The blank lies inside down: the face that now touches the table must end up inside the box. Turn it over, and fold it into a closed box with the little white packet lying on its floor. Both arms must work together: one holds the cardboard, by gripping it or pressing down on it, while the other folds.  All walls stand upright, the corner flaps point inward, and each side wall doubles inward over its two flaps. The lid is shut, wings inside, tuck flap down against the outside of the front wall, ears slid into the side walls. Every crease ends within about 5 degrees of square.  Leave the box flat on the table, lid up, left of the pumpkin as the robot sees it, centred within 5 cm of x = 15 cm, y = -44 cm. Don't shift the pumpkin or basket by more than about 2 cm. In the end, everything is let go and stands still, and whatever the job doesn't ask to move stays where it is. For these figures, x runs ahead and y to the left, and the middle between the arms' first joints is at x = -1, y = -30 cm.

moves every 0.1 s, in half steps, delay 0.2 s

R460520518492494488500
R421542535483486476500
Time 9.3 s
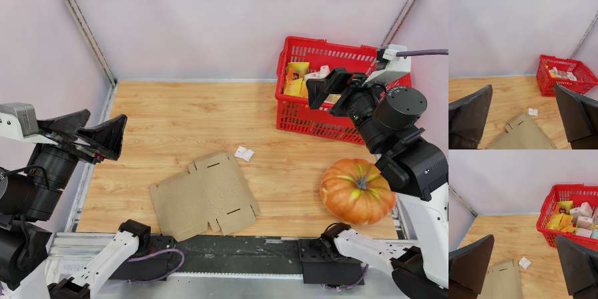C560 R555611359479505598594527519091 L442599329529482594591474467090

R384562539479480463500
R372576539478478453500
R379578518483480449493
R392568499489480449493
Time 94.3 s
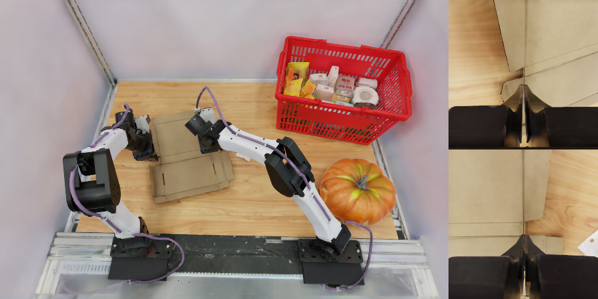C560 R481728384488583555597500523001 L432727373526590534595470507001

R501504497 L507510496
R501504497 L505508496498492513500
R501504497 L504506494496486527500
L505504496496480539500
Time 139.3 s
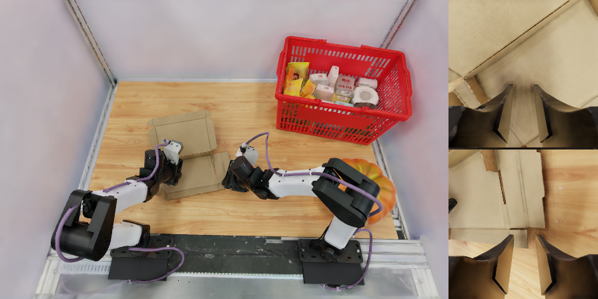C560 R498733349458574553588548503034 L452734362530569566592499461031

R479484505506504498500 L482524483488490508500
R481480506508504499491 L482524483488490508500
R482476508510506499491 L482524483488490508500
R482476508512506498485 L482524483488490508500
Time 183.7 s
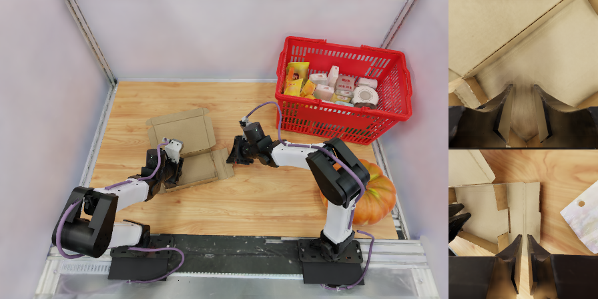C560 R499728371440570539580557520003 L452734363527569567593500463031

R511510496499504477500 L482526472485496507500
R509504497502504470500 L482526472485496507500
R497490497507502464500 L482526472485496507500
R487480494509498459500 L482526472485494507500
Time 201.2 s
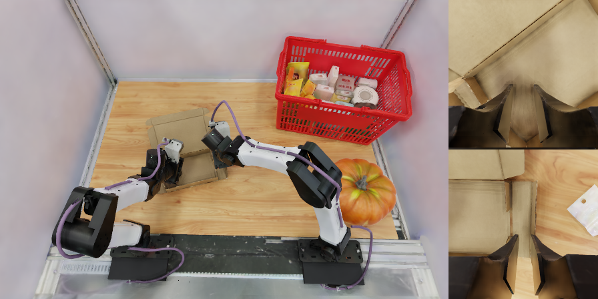C560 R493728369481583552596505526018 L452734363527569567593500463031

R507508515502502499492 L482526472485496507500
R507508515502502499493 L482526472485496507500
R507508515502502499495 L482526472485496505500
R506508513 L482526472485496505500
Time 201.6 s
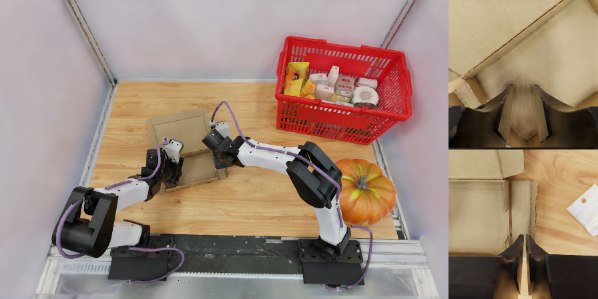C560 R493728369481583552596505526003 L452734363527569567593500463031

R506510511 L482526472485496505500
R504510505 L486526471485496505500
R502510499 L486526471485496505500
R503508497499498496504 L486526471485496505500
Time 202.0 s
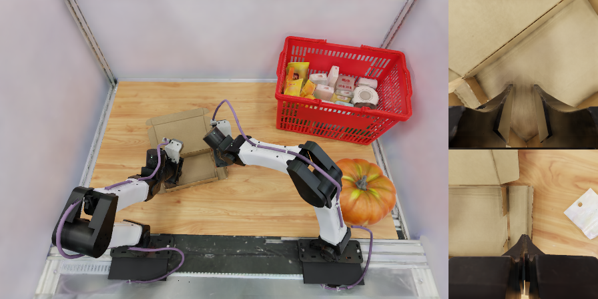C560 R493728371482583553597506525000 L452734363527569567593500463031

L484526472485496507500
L482526472485496507500
L482526472485496507500
L482526472485496505500
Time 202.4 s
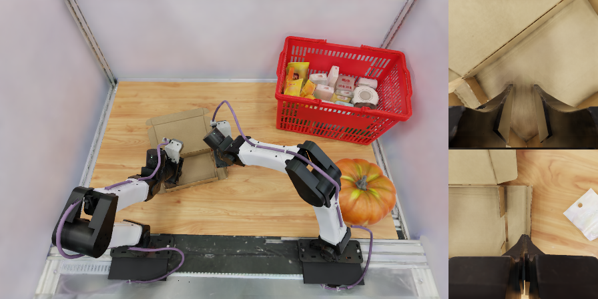C560 R494729371482583553597504526000 L452734363527569567593500463031

L482526472485496505500
L482526472485496505500
L484526472485496505500
L486526471485496505500
L486526471485496505500
L486526471485496507500
L484526472485496507500
L482526472485496505500
L482526472485496505500
L482526472485496507500
R497484499499500503506 L484526472485496505500
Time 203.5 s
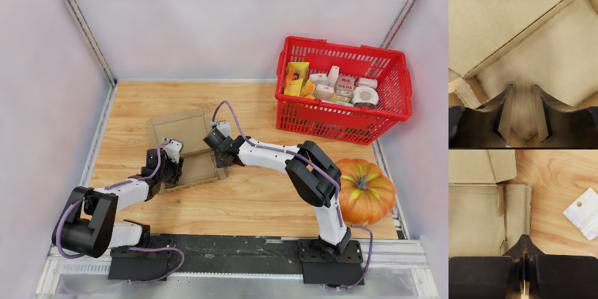C560 R494729370483583552597504526000 L452734363527569567593500463031

R499472496497500505500 L484526472485496505500
R498460501499500509514 L482526472485496505500
R494446506501498515507 L484526472485496505500
R499446509501500516515 L486526471485496507500
R506448511501500516507 L486526471485496507500
R498450511504500518509 L484526472485496505500
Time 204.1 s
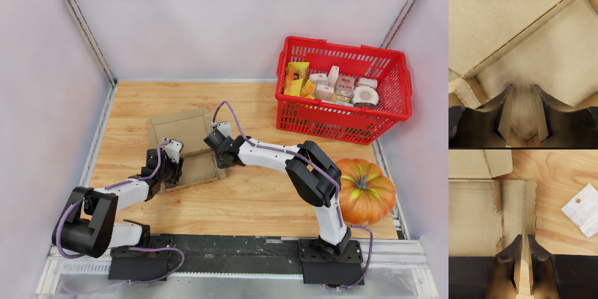C560 R496729370484585551597504525008 L452734363527569567593500463031

R491458510505498515500 L482526472485496507500
R486480503504498513500 L482526472485496507500
R485494501503496514500 L484526472485496505500
R485500501502496512500 L482526472485496505500
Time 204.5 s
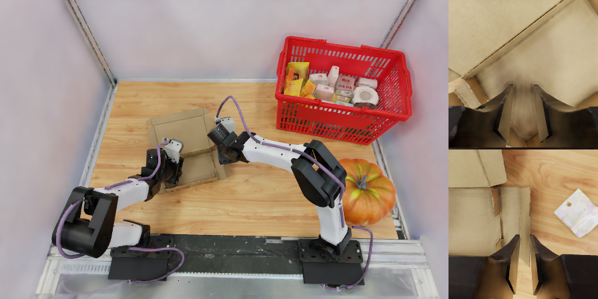C560 R497726372482583552597506524017 L452734363527569567593500463031

R487502498501496510500 L482526472485496505500
R487500498501498510500 L484526472485496505500
R489506498501498508500 L486526471485496505500
R492512494498498507500 L486526471485496505500
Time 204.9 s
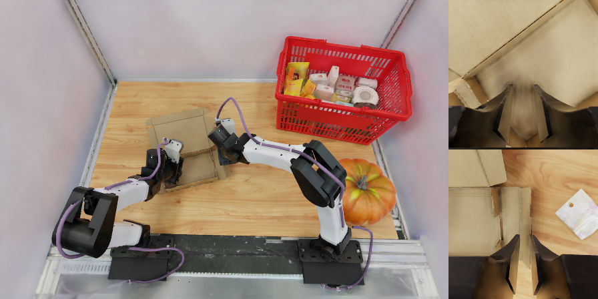C560 R496727372481583553597507524017 L452734363527569567593500463031

R492514494497498505500 L484526472485496507500
R492516494497498505500 L482526472485496507500
R491514492497498505500 L482526472485496507500
R494512494497498505500 L482526472485496505500
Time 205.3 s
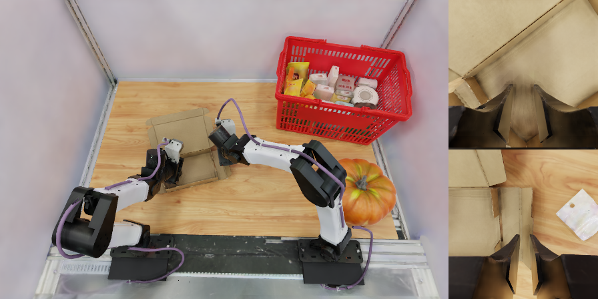C560 R496728372481583553597507524017 L452734363527569567593500463031

R494508494497498505495 L482526472485496505500
R494506496497498505495 L482526472485496505500
R492506494497498505495 L484526472485496505500
R492506494497498505495 L486526471485496505500
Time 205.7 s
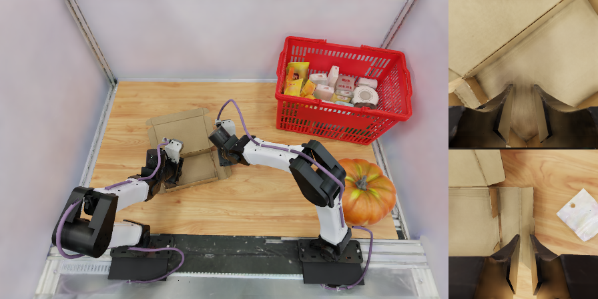C560 R497729372481583553597507524013 L452734363527569567593500463031

R492504494 L486526471485496505500
R493502498 L486526471485496507500
R496502499 L484526472485496507500
L482526472485496507500
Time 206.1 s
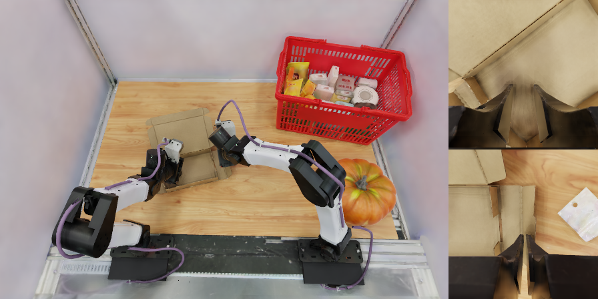C560 R496730371479583552596509525006 L452734363527569567593500463031

L482526472485496507500
L482526472485496505500
L482526472485496505500
L482526472485496505500
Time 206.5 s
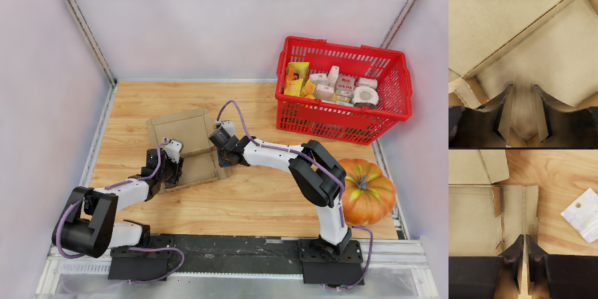C560 R495730371478583551596510526006 L452734363527569567593500463031

L484526472485496505500
L486526471485496505500
L486526471485496505500
L484526472485496505500
L484526472485496507500
L484526472485496507500
L484526472485496507500
L482526472485496507500
L482526472485496505500
L482526472485496505500
R489480498498496513500 L482526472485496505500
R475462496494494525500 L484526472485496505500
R477444499493492542500 L486526471485496505500
R480422511493492555500 L486526471485496505500
R496416518496494565517 L484526472485496507500
R500414525498496570517 L482526472485496507500
R511444521498498564515 L482526472485496505500
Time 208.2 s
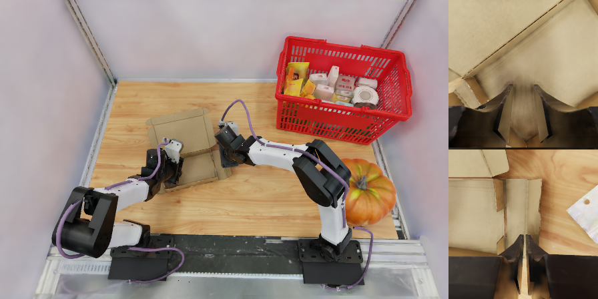C560 R497728370465582545593526525009 L452734363527569567593500463031

R516470516495500554500 L482526472485496505500
R508476510498498543500 L484526472485496505500
R495474510503498535500 L486526471485496505500
R484466514508498529500 L486526471485496505500
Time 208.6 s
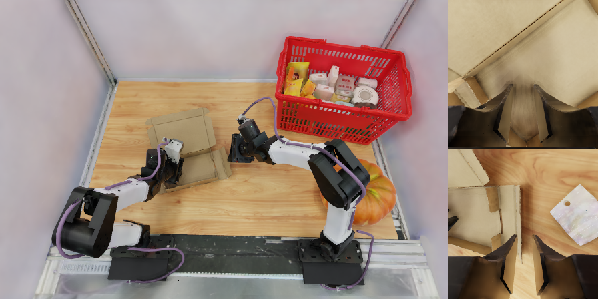C560 R504729372450576542587547518024 L452734363527569567593500463031

R473470513510498524500 L484526472485496507500
R467478509508498518500 L482526472485496507500
R466484505507496515500 L482526472485496505500
R471494501506496511500 L482526472485496505500
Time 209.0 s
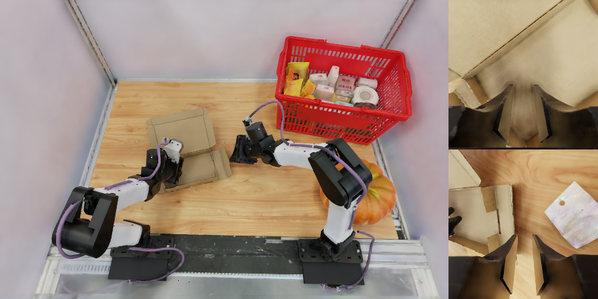C560 R504729373445571543583554518024 L452734363527569567593500463031

R473502496503496508500 L482526472485496505500
R474504492502494506500 L486526471485496505500
R473504490502494506500 L486526471485496505500
R475504489501494504500 L486526471485496505500
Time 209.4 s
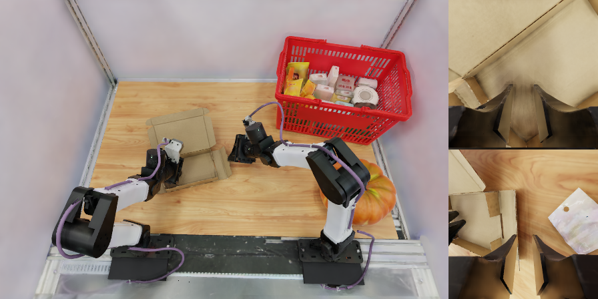C560 R502731373443570544582555517024 L452734363527569567593500463031

R478500492501494504500 L484526472485496507500
R481496494501494504500 L482526472485496507500
R482492498504496505500 L482526472485496505500
R483488499504496505500 L482526472485496505500
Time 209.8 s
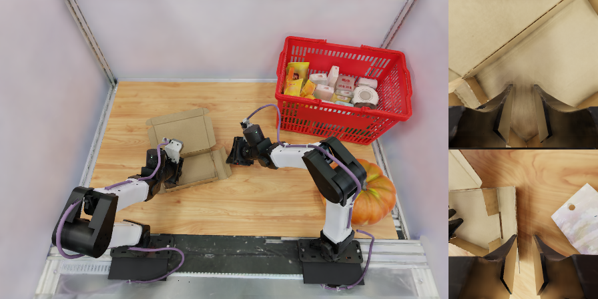C560 R501733372443571542582555518024 L452734363527569567593500463031

R483488499504496505500 L482526472485496505500
R484488497504496505500 L486526471485496505500
R485488499504496505500 L486526471485496505500
R489490499 L486526471485496507500
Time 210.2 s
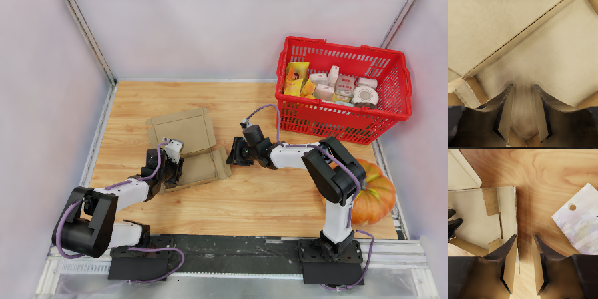C560 R500732372443570542581555518024 L452734363527569567593500463031

R494492500 L484526472485496507500
R498494501 L482526472485496505500
L482526472485496505500
L482526472485496507500
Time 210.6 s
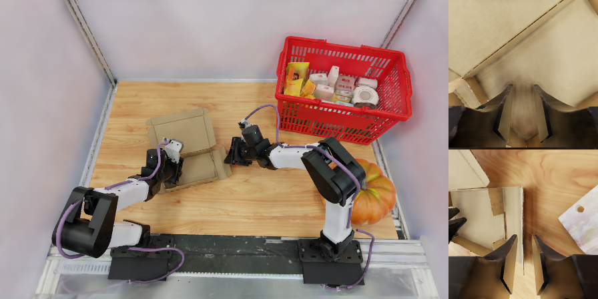C560 R499732372441569543580556520024 L452734363527569567593500463031

L484526472485496507500
L484526472485496505500
L482526472485496505500
R500498500500500500495 L482526472485496507500
R500498500500500500495 L484526472485496507500
R500498500500500500495 L484526472485496505500
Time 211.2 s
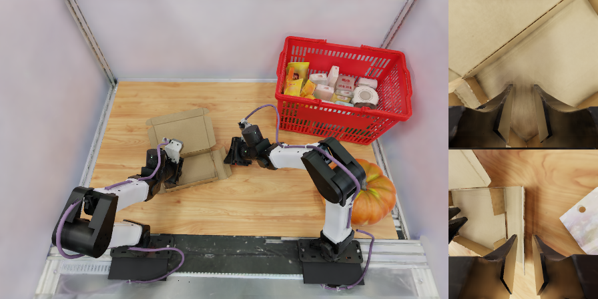C560 R499732372441569542580556520023 L452734363527569567593500463031

R500498500500500500493 L482528472485496505500
R500498500500500500495 L482526472485496505500
R500498500500500500493 L484526472485496505500
R500498500500500500494 L486526471485496507500
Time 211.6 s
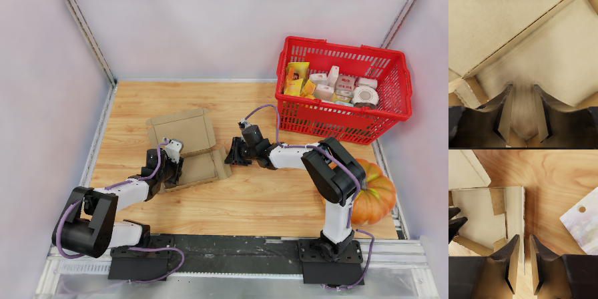C560 R499732372441569542580557520014 L452734363527569567593500463031

R500498500500500500495 L486526471485496507500
R500498500500500500495 L484526472485496505500
R500498500500500500495 L482526472485496505500
R500498500500500500495 L482526472485496507500
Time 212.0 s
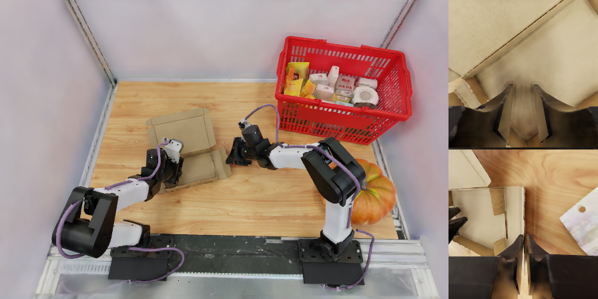C560 R499732372441569542580557520006 L452734363527569567593500463031

L484526472485496507500
L484526472485496505500
L482526472485496505500
R500498500500500500506 L482526472485496505500
